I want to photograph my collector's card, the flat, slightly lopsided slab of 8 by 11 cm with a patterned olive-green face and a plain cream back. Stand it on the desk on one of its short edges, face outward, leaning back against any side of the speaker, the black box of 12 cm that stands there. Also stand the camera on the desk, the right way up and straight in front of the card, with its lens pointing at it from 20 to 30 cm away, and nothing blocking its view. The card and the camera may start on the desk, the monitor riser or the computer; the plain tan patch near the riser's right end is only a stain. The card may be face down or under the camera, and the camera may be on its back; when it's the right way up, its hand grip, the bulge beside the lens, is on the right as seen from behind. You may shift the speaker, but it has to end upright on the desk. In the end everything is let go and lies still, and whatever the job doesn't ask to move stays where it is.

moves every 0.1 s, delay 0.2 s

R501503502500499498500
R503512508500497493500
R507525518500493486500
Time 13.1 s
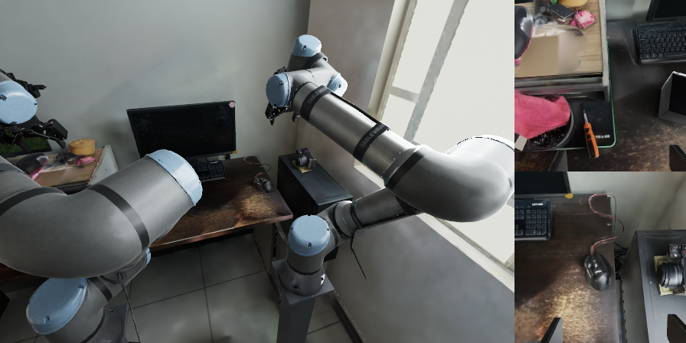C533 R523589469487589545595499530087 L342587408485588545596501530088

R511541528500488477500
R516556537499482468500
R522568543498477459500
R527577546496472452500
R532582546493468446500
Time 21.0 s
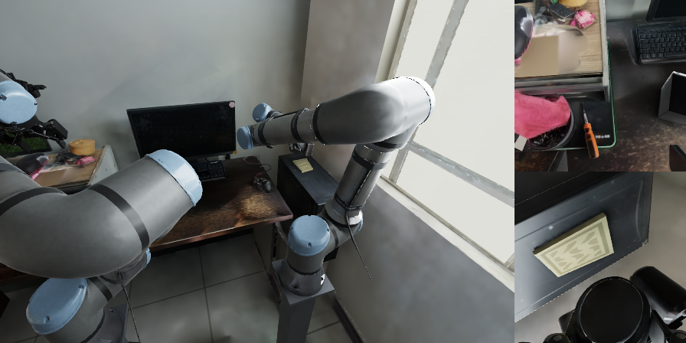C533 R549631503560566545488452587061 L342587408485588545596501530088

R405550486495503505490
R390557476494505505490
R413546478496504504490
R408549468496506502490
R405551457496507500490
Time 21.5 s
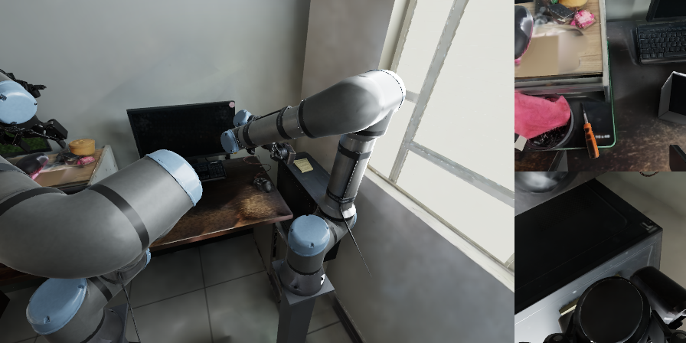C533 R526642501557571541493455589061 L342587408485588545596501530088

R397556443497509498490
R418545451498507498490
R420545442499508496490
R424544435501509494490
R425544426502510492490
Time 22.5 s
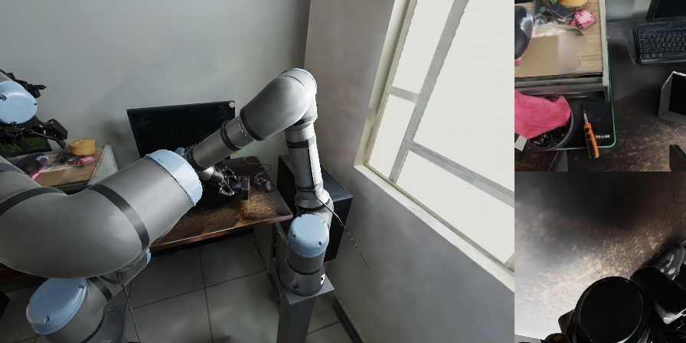C533 R474671465568567530505455589061 L342587408485588545596501530088

R484511470504503495490
R492507482502502497490
R496504490
R499502495
R500501497
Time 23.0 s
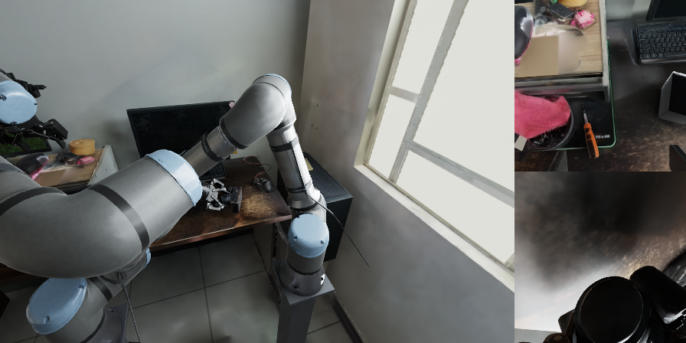C533 R468675455573562530506450587061 L342587408485588545596501530088

R501501498
hold
hold
hold
hold
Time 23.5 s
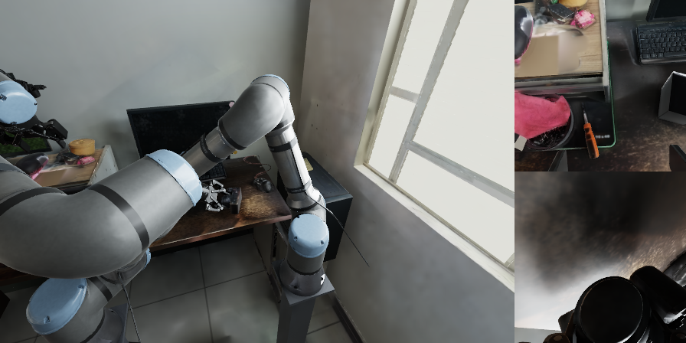C533 R468675454573561530506450586061 L342587408485588545596501530088

hold
R501505501
R501510501
R502515502
R502518502
R502517502
R502515502
R501513502
R501511502
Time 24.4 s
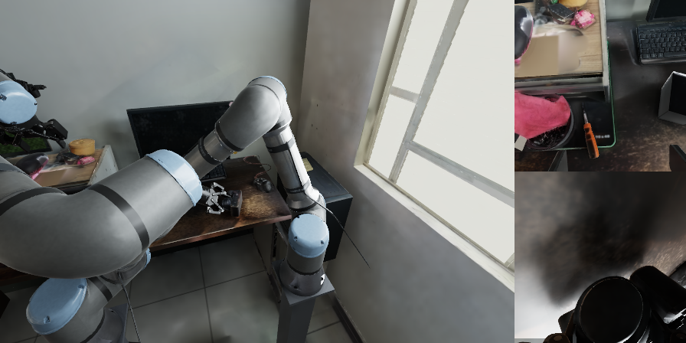C533 R468680454573561530506450586061 L342587408485588545596501530088

R501508502
R501505502
R501503502500499500514
R500501502500499500509
R500501501500500500509
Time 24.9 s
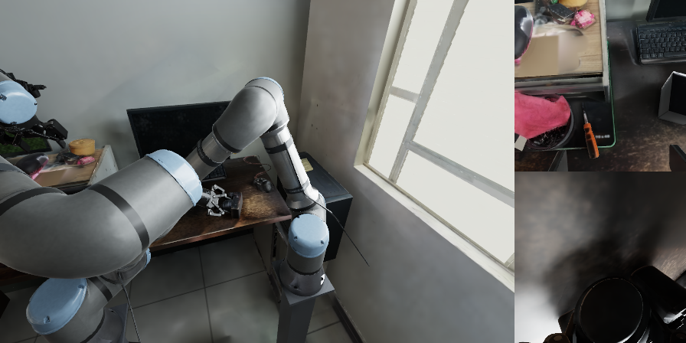C533 R469682454573561530506450586061 L342587408485588545596501530088

R500501500500500500509
R500501500500500500508
hold
R495496498
R491492496
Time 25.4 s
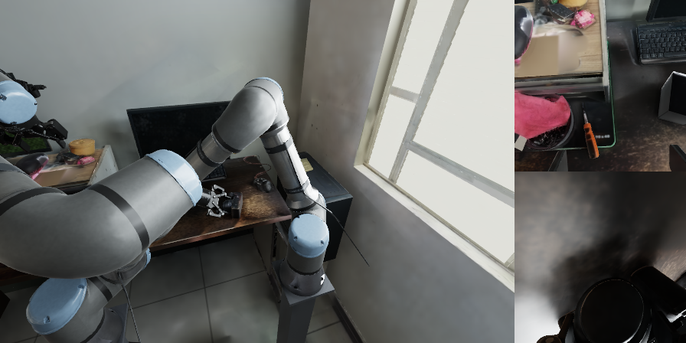C533 R469683454573561530506450587069 L342587408485588545596501530088

R487489494
R484486493
R482485493
R482485493
R481484493
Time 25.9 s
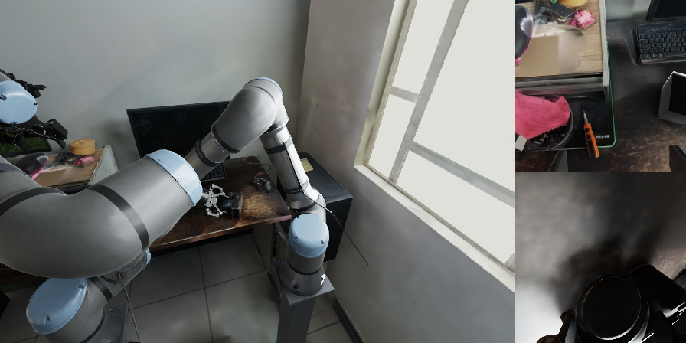C533 R466681453573561530506450587069 L342587408485588545596501530088

R481484492
R482483493
R483482493
R486480494
R488478495
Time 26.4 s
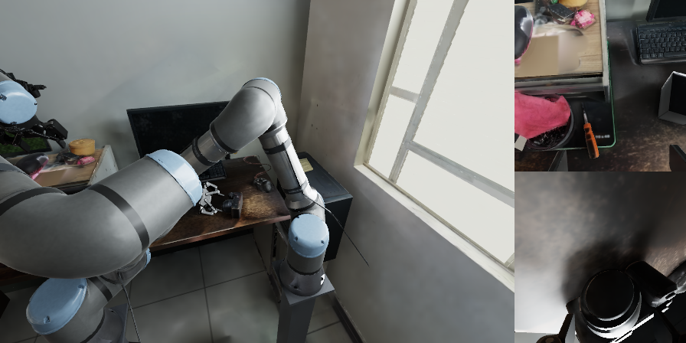C533 R461676451573561530506450587069 L342587408485588545596501530088

R489476495500500500518
R490476496500500500518
R493481497500500500518
R495486498500500500518
R497491498500500501506
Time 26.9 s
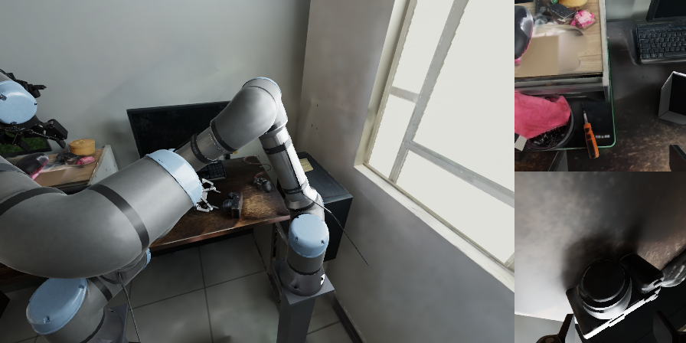C533 R458671450574561530505450587075 L342587408485588545596501530088

R498494499
R498496499
R498497499
R498498499
hold
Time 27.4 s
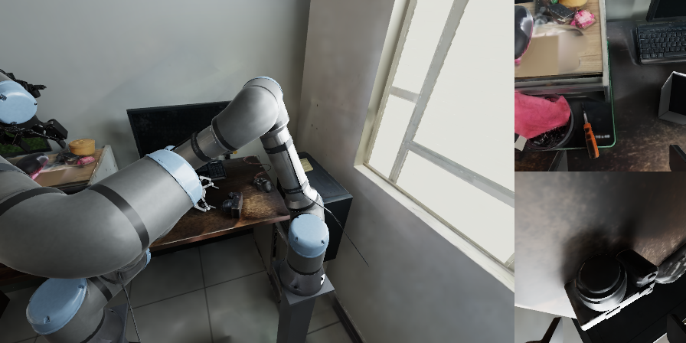C533 R457668450574561530506450587087 L342587408485588545596501530088

hold
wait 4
R502500502501502500500
R505498506503506503500
R510495512507513506500
R516492519511521511500
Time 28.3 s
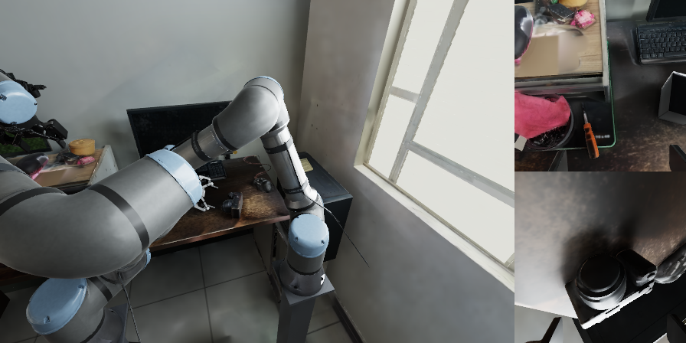C533 R457668449573561530507450586087 L342587408485588545596501530088

R521487526516530515500
R528483533520538518500
R534479538524546521500
R539476542527553522500
R545472545529558523500
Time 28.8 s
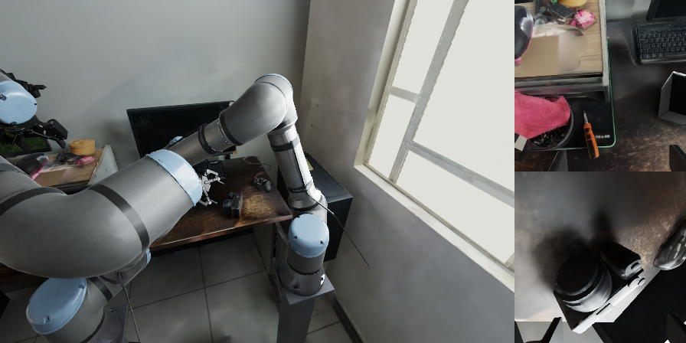C533 R462665455572567521532442575087 L342587408485588545596501530088

R549470547531563523500
R552467547531565522500
R555466546531567520500
R556465544529567518500
R556465540527565517500
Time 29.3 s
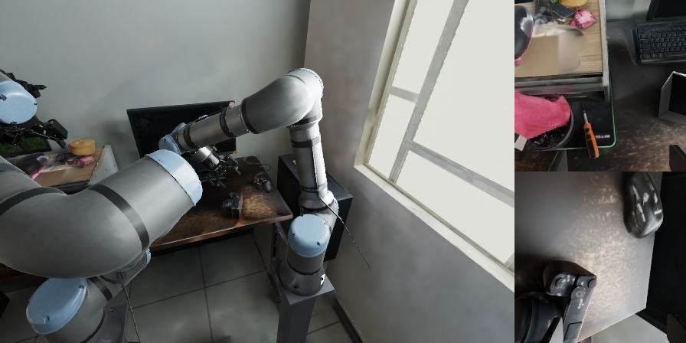C533 R475657469561579502577440523087 L342587408485588545596501530088

R554466536525561515500
R551468532522556513500
R545471527519549511500
R537476521515540508500
R528482515511529506500
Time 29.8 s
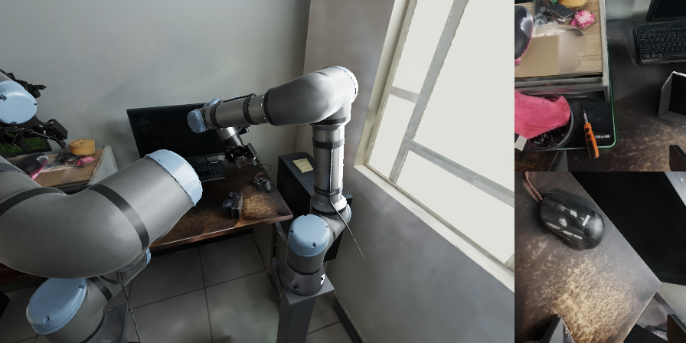C533 R492646481542590491576460449087 L342587408485588545596501530088

R518488509507519504500
R511493506504511502500
R506496503502506501500
R503498502
hold
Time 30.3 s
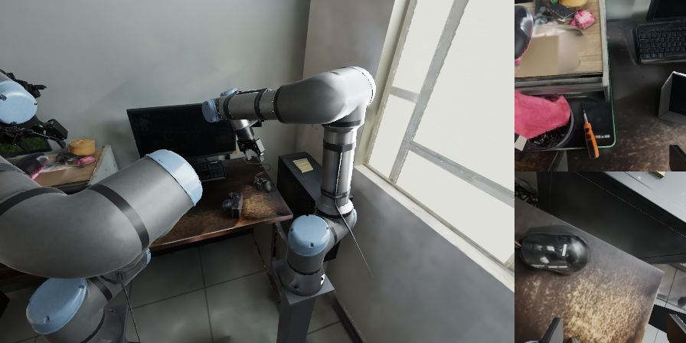C533 R499642485535593490563469429087 L342587408485588545596501530088

hold
R502500501500502501500
R506502504502507502500
R513505508505514503500
R522507513508524505500
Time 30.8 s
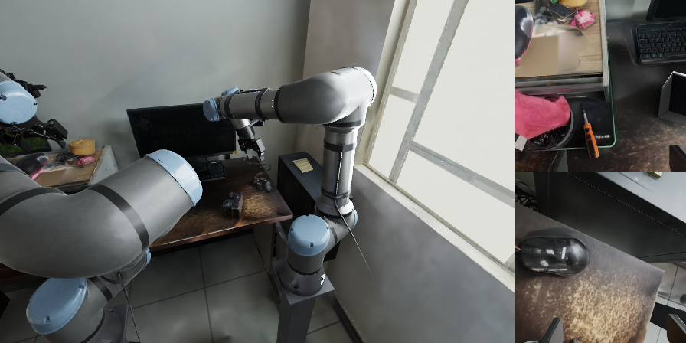C533 R499642485534593489561469427087 L342587408485588545596501530088

R532511517511534506500
R542512522514544508500
R550513525516553509500
R559513527517560510500
R566513527518565511500
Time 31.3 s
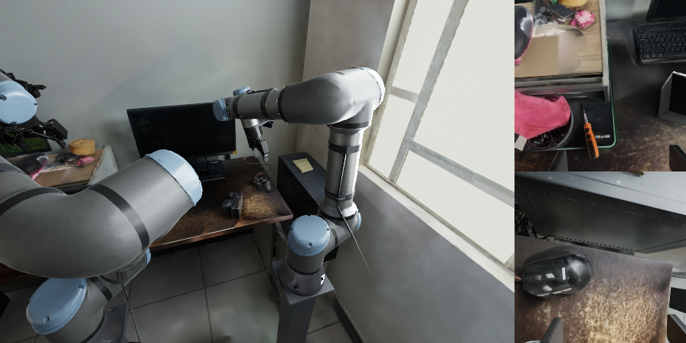C533 R506643489526596490541479411087 L342587408485588545596501530088

R572512527518569512500
R576510525518571513500
R578508522518571514500
R579506518517570514500
R578504514516567514500
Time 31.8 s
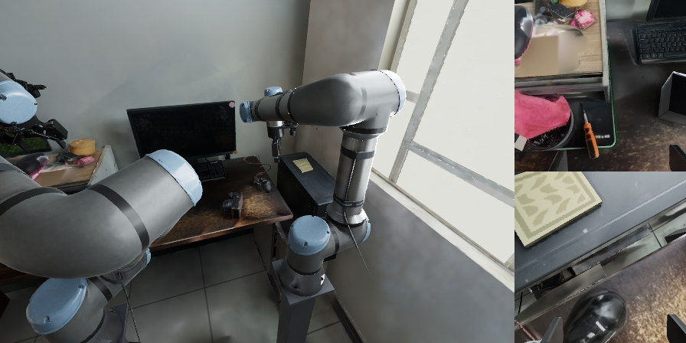C533 R528647499507600498469500405087 L342587408485588545596501530088

R574502510514562514500
R568500507512556513500
R560499504510548512500
R549499502508539510500
R536500500506528507500
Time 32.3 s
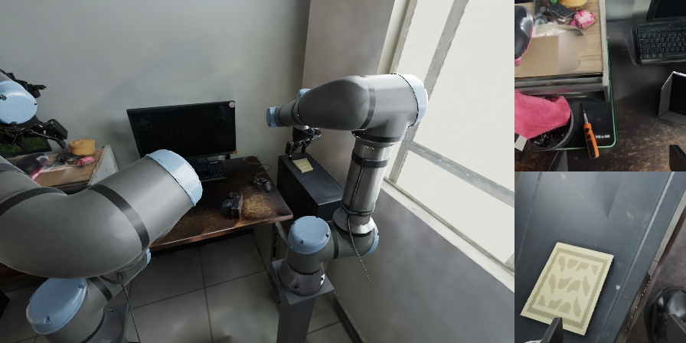C533 R548648503497599511420504440087 L342587408485588545596501530088

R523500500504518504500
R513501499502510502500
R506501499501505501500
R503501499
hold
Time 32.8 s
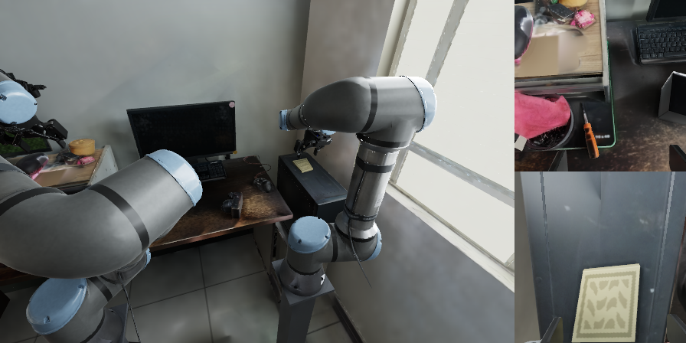C533 R559647503494598518406500466087 L342587408485588545596501530088

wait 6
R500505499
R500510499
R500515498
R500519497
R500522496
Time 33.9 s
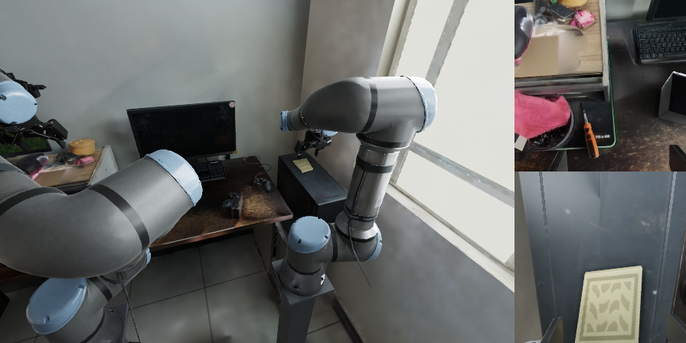C533 R560648503494598519406500467087 L342587408485588545596501530088

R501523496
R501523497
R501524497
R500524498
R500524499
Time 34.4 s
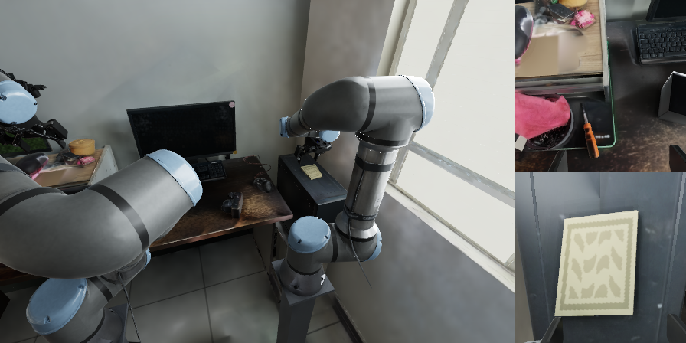C533 R560655502494598519406500467087 L342587408485588545596501530088

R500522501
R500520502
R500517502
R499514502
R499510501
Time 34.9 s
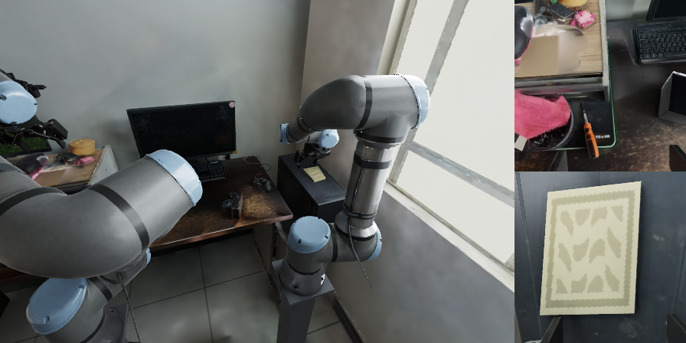C533 R560661502494598519406500467087 L342587408485588545596501530088

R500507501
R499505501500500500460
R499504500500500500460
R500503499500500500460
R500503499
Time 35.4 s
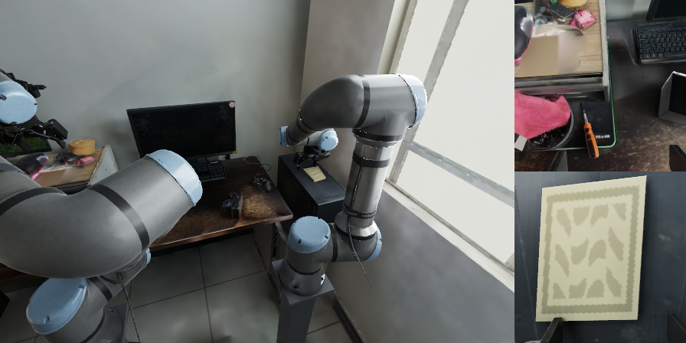C533 R560663502494598519406500467087 L342587408485588545596501530088

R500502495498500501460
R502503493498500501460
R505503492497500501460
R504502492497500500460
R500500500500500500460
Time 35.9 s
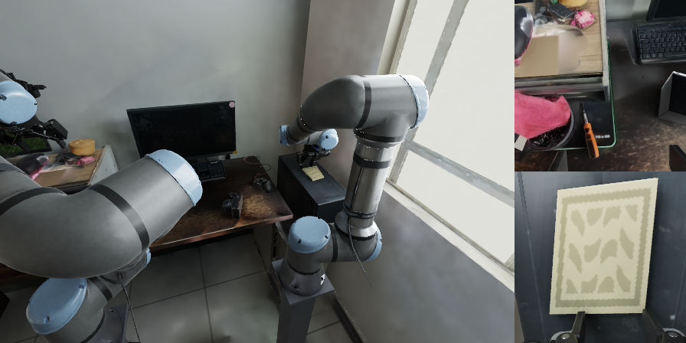C533 R560660503494597522406501466043 L342587408485588545596501530088

R500500500500500500467
R502502496500500500479
R502502496500500500486
R502502496500500500494
R501501497
